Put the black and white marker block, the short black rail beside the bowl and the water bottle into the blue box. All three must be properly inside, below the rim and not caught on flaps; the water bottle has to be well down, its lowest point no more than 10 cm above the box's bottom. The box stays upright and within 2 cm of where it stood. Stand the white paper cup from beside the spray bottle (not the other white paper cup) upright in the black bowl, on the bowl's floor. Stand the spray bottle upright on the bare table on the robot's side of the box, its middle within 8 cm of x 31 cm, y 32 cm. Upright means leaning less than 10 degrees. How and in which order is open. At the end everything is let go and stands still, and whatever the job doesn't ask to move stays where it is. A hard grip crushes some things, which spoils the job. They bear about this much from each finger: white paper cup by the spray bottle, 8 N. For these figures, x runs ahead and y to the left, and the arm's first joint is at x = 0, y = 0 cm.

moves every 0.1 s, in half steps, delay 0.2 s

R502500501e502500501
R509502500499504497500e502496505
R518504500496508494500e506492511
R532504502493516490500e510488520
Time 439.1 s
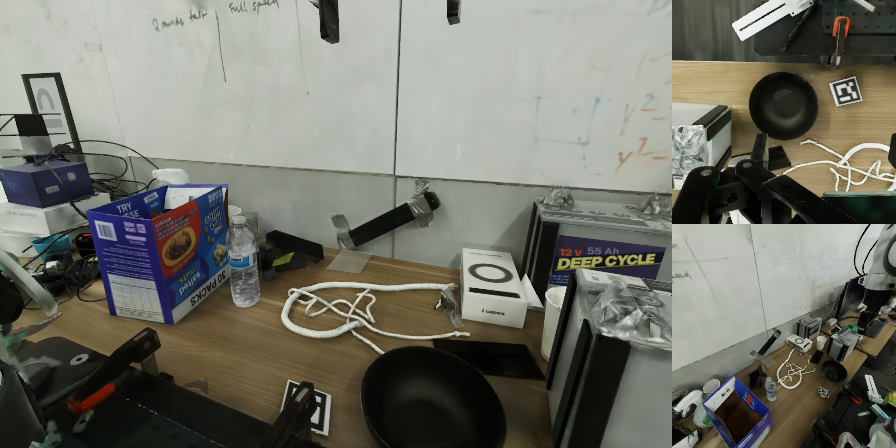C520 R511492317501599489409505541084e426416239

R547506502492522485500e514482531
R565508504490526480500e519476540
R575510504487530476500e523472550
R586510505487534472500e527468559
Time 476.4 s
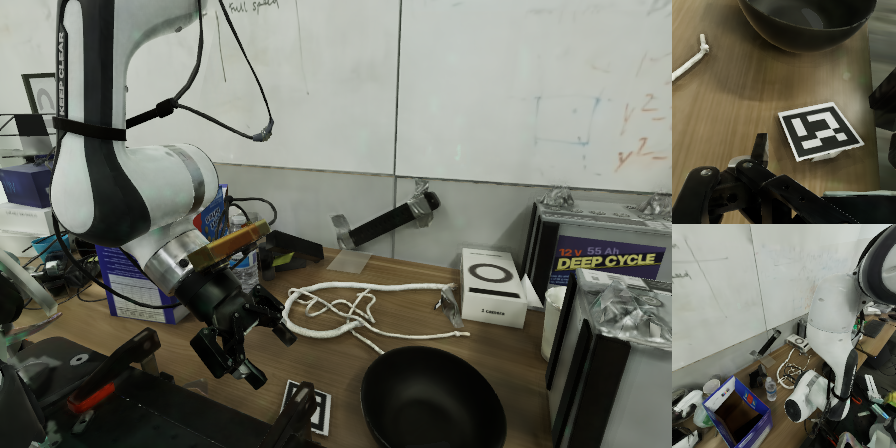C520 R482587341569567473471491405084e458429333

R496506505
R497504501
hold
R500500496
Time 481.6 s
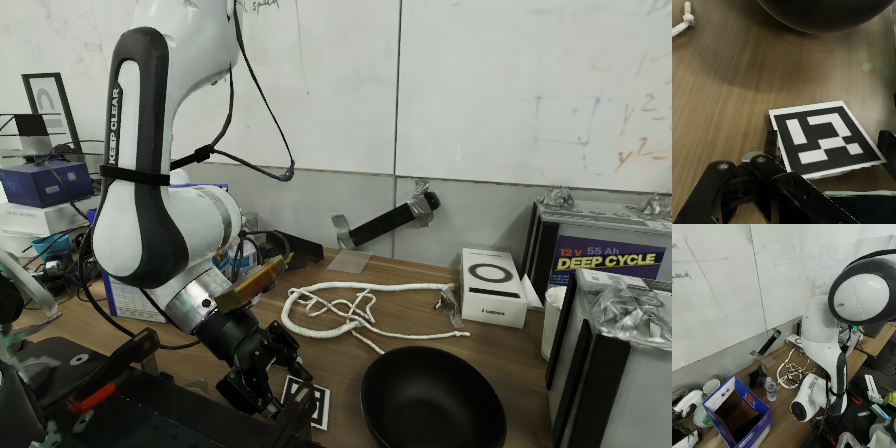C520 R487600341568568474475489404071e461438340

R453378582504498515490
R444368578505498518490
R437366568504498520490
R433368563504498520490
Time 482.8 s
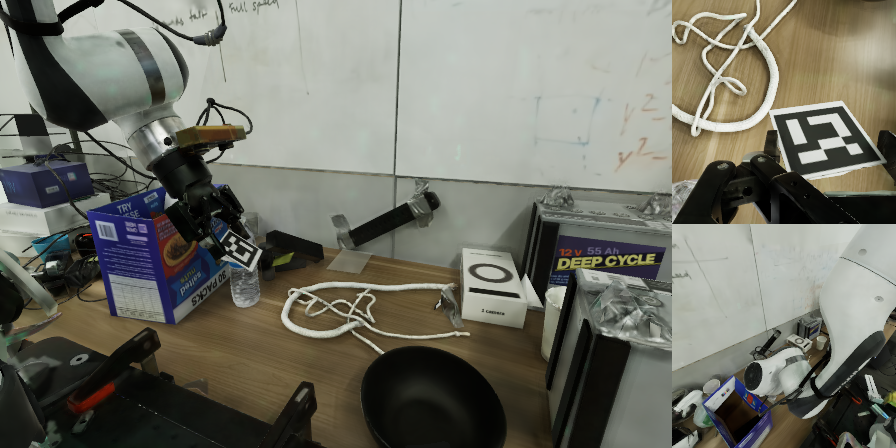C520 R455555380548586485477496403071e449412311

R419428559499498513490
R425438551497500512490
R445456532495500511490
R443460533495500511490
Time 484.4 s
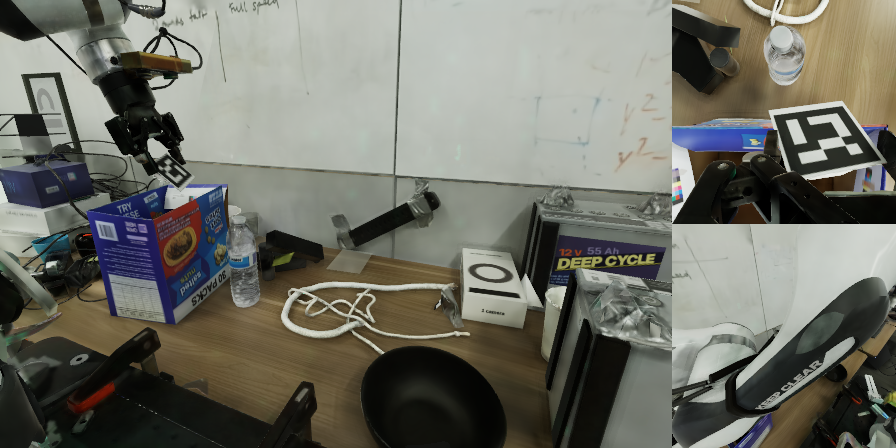C520 R419530410533594496480503402071e444414315

R420502540495504515490
R410504546497504516490
R425506533494504513490
R443538522494504513490e504538553
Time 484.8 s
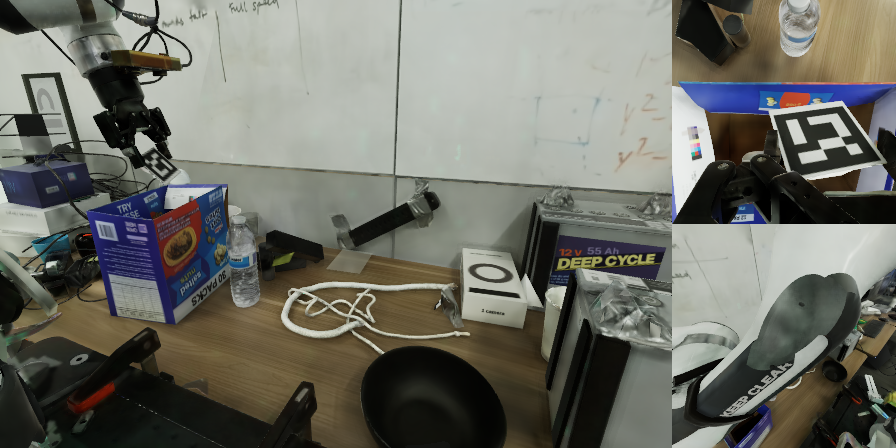C520 R409528416528596498481503402071e443417320

R459568512494504513490
R472580509494504513490
R483594512497504512490
R490602511499502511490
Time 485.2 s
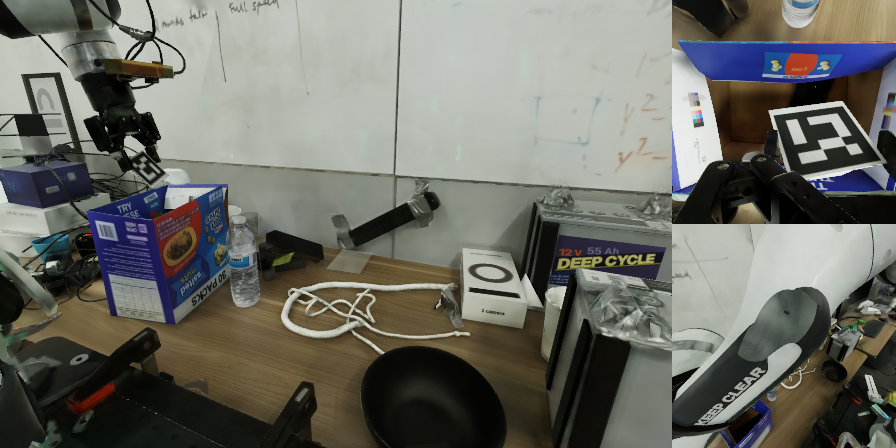C520 R403534418523597496480501402071e444421325

R494598508500502509490
R498602504501502507490
R502604501
R502586501501500503490
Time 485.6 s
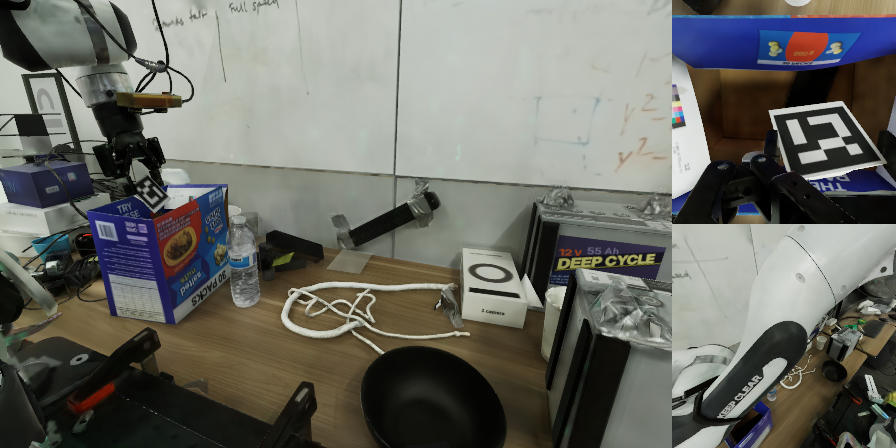C520 R402547419518598496479500402071e446425331

R502590501501500503490
R502594501503500504490
R502584501
R503588499501500503490
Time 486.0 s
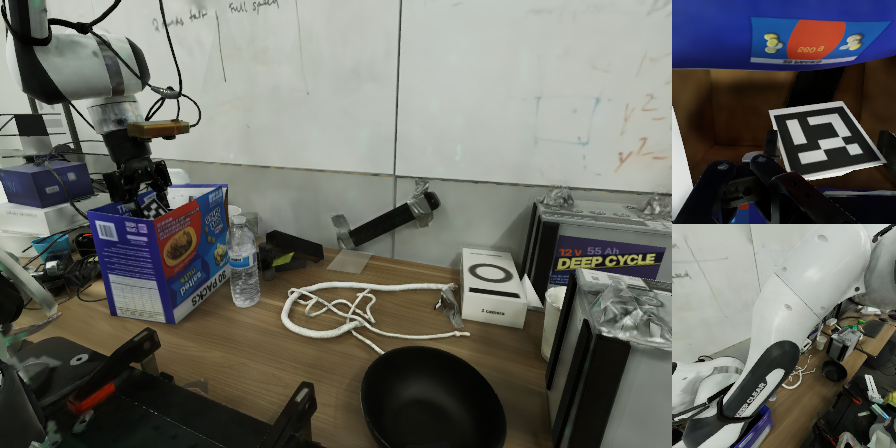C520 R403559419516599496479500402071e447430336

R503584499
R500580500501500503490
R499562502e501534527
R499556502
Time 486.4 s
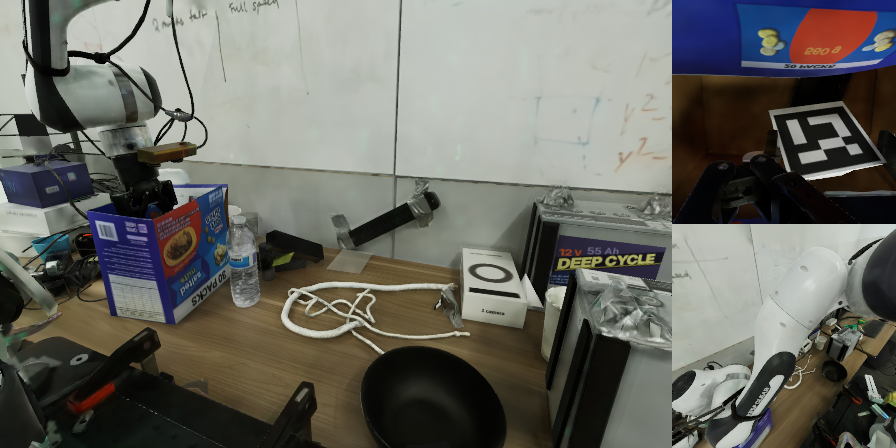C520 R404570419513599497479499402071e448435340

R499548502
R500546504
R502540505
R501538507
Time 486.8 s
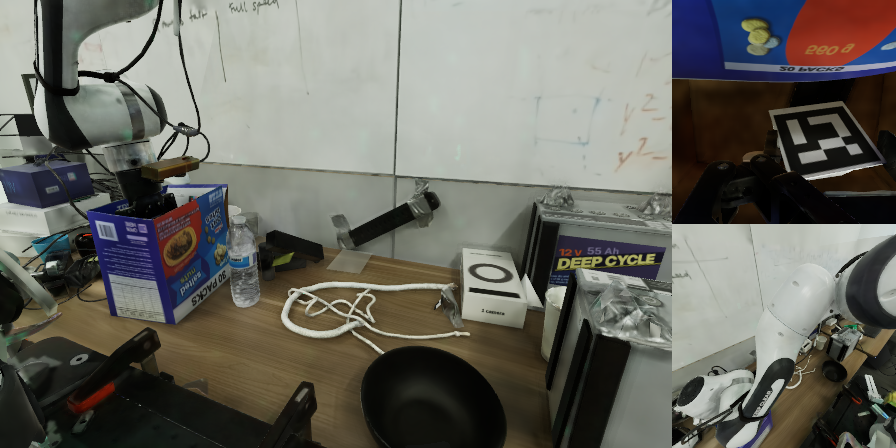C520 R404576418513599497479499402071e449438342

R500536509
R500536509
R500536509
R500538509502502501490
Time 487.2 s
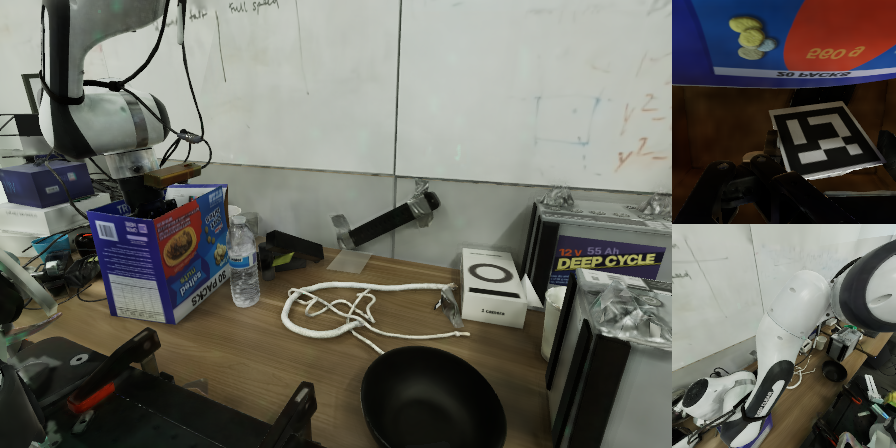C520 R404579418512599496479499402071e450440344

R498532508
R499526506
R499522506
R499518506
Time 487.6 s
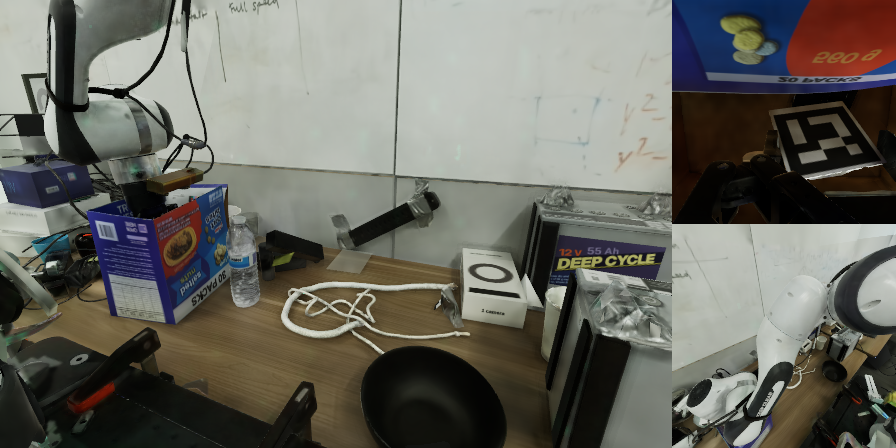C520 R404581418511599497479499402071e450441344

R501516507
R501516507
R499516506
R497512505
R496508503
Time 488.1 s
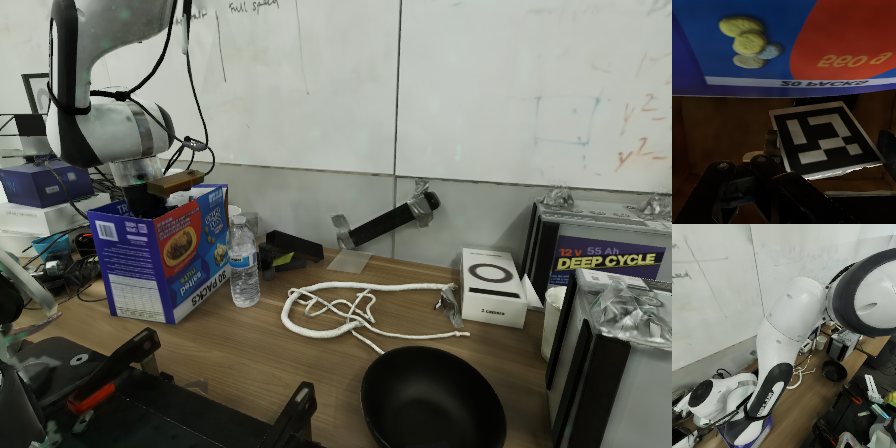C520 R404583418512599497478500402071e449442345

hold
hold
R502496501
R503496499
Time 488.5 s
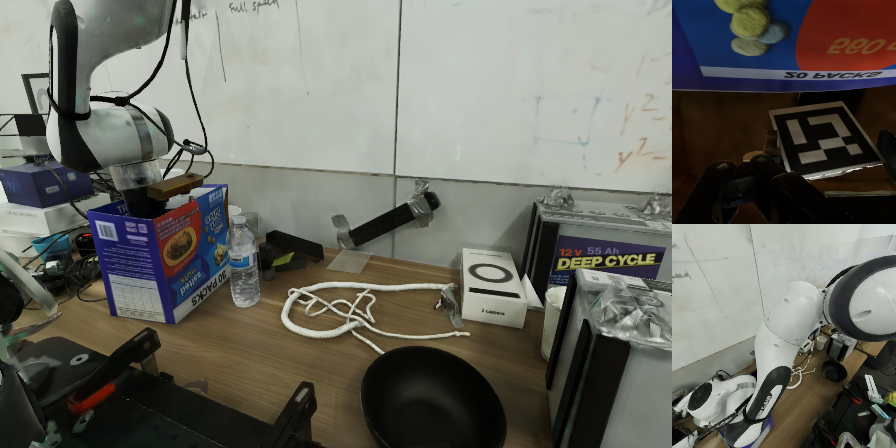C520 R404584419512599497478500402071e448443346

R503498499
R504498497
R502498496
R502498496
R502498496
R502498496
R502498496500500500514
R502498496500500500508
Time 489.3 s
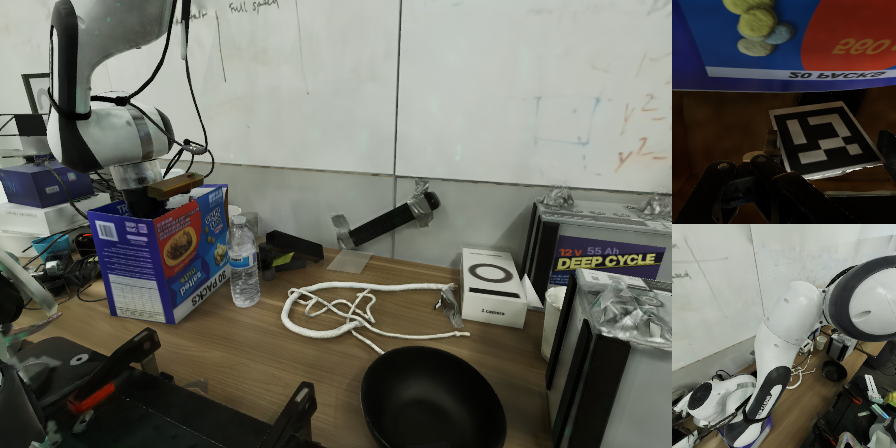C520 R404584419512599497478500402071e448443346

R502498496500500500508
R502498496
R502498496
R502498496
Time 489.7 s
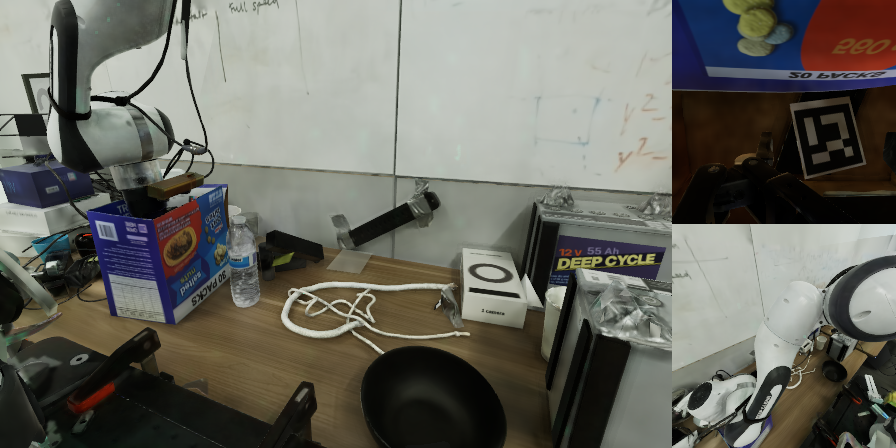C520 R404584419512599497478500402078e448443346

R502498496
R502498496
hold
hold
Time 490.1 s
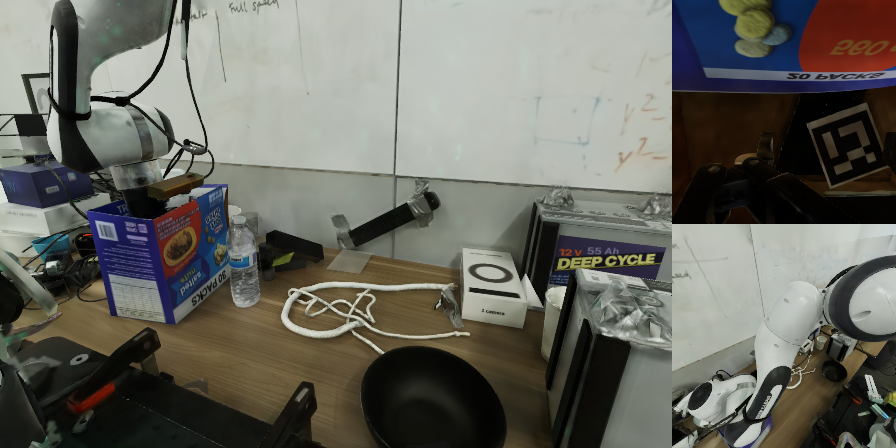C520 R404584419512599497478500402078e448443346

hold
hold
hold
hold
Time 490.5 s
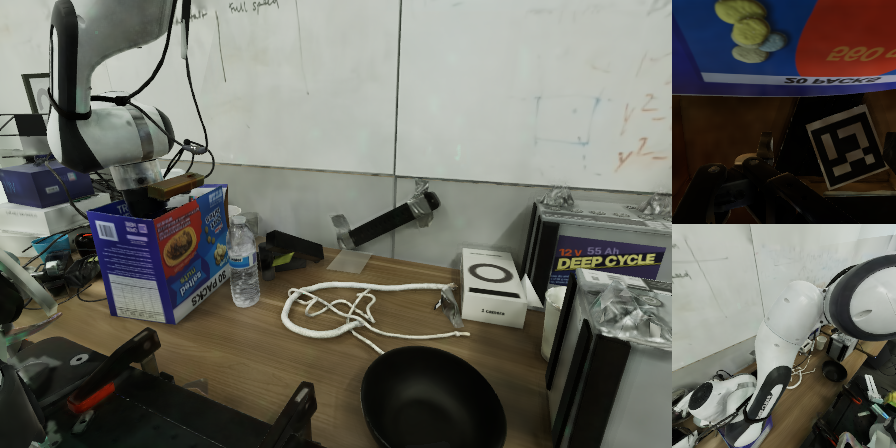C520 R404584419512599497478500402078e449443345

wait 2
R500456509
R503410517
R505370522
R511346518
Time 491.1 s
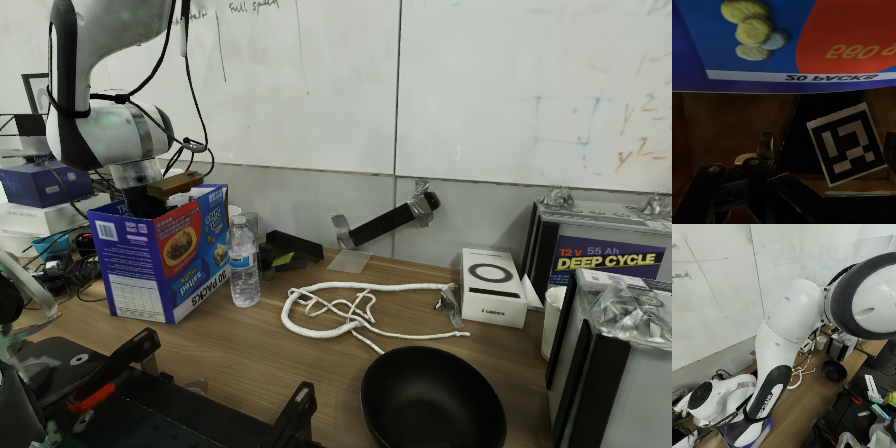C520 R404580421511599499478502402078e449440344

R509340513493496497500
R508342511492496498500
R519358502491496500500
R529374496490496502500
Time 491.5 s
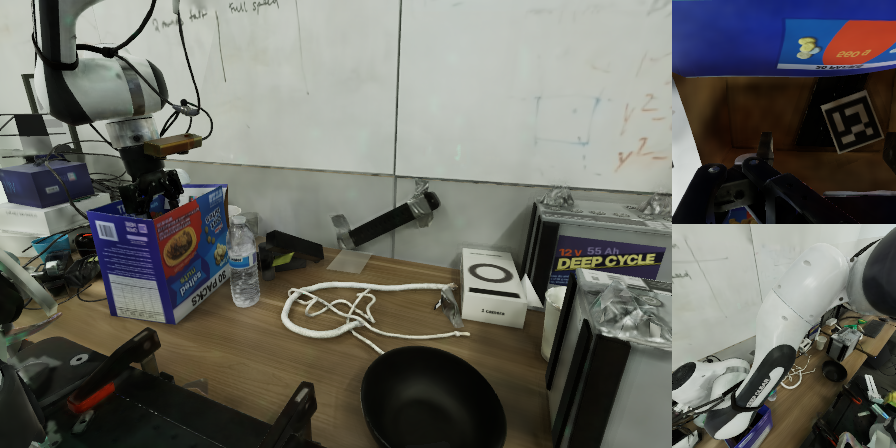C520 R405558425513599501477504403078e450431337

R551414480490494507481
R569448466491494509481e534458447
R580474451491494509484e537460444
R559488455491494509493
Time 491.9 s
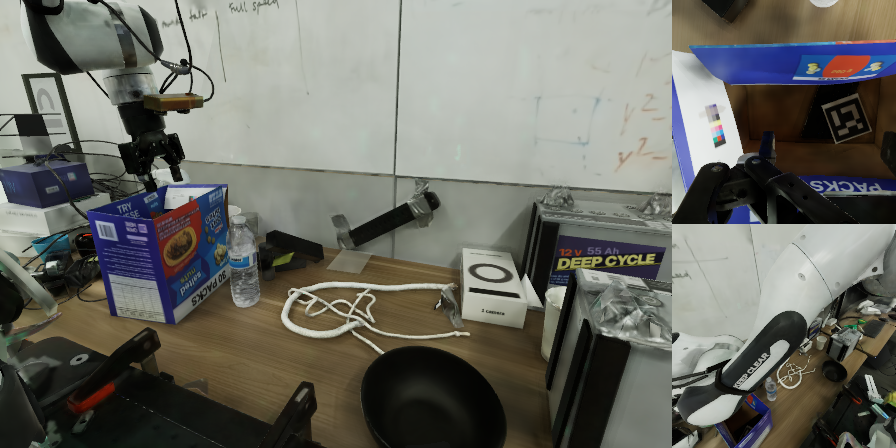C520 R412542426513599501477504403067e452424329

R553488457495494511500
R553484458499494513500
R562478456500494513500
R547478467499494511500
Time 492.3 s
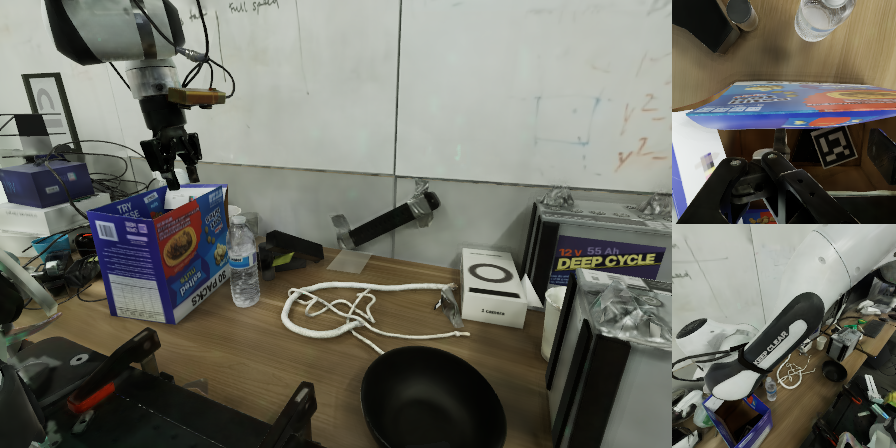C520 R423541420510599499478501403060e456419322

R553476467499494511500
R554476465501494512500
R556474465503494512500
R546476473502494510500
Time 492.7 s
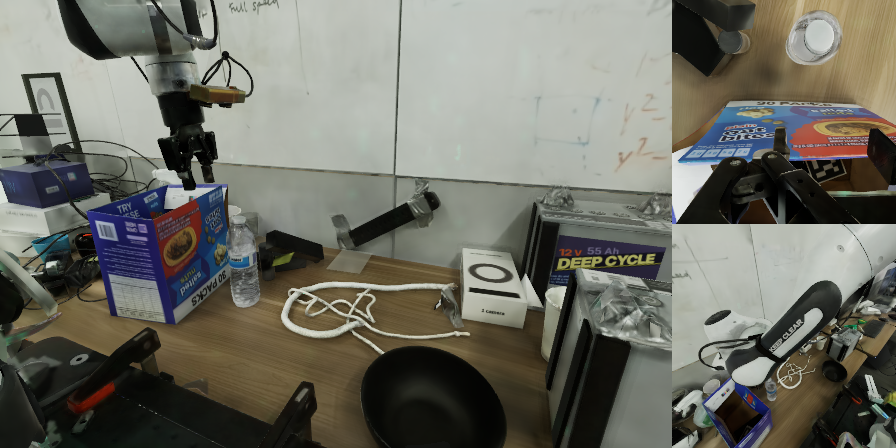C520 R434540414507600498478500402060e457415315

R540476477503494508500
R528476482503492508500
R523478484504492511500
R520478490504494511500
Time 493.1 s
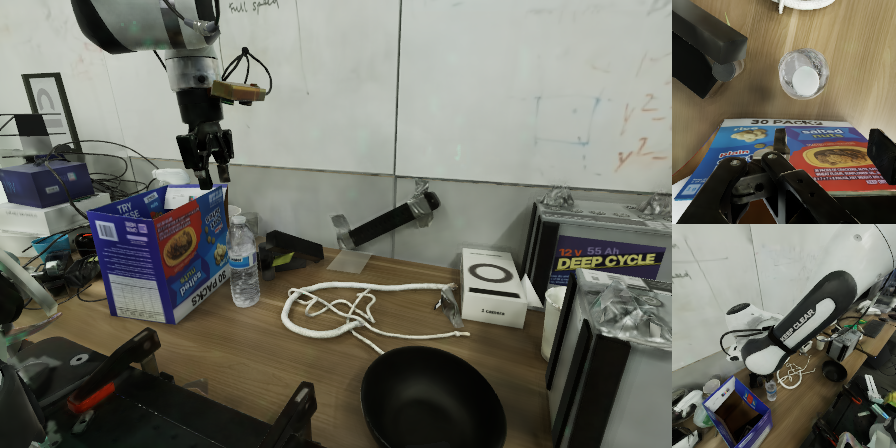C520 R443539410505600498478499402060e457412309

R516480494503494508500
R510480498503494508500
R502480501503494508500
R501480503503494508500
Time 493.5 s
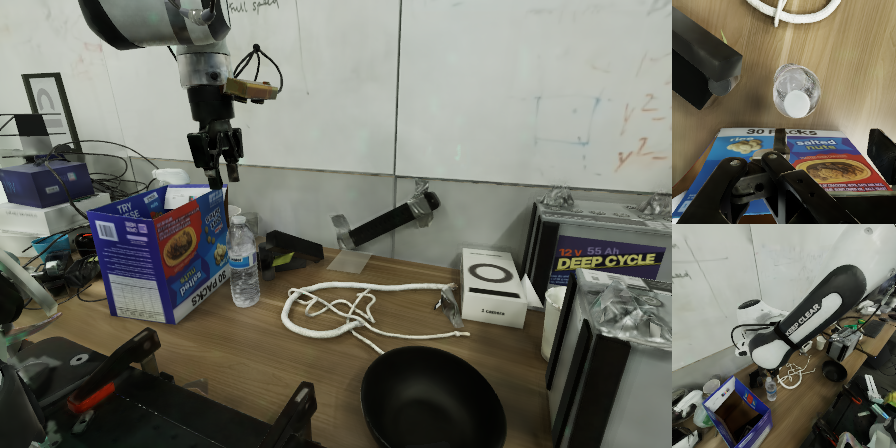C520 R448538407504600498479499402060e455410306

R501480503505494509500
R501482503505494509500
R497482505503494508500
R491484509504494506500
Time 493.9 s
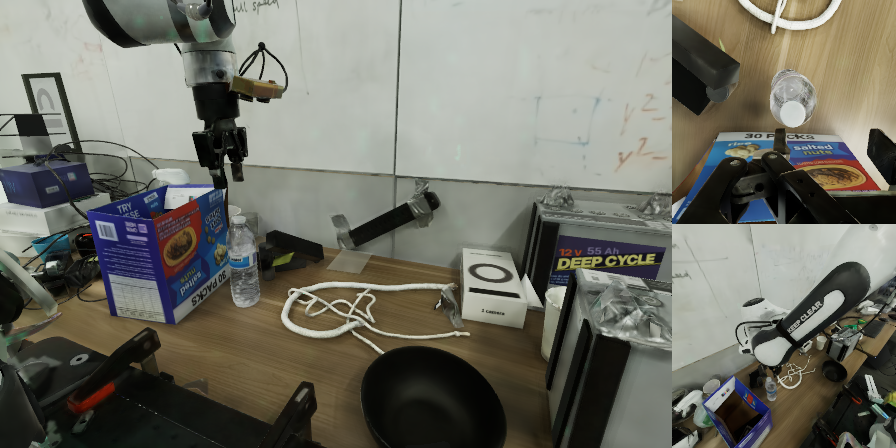C520 R451538405503600499479499402060e455410305

R488484512503494508500
R485484513503494508500
R484484515503494508500
R484484515503494508500
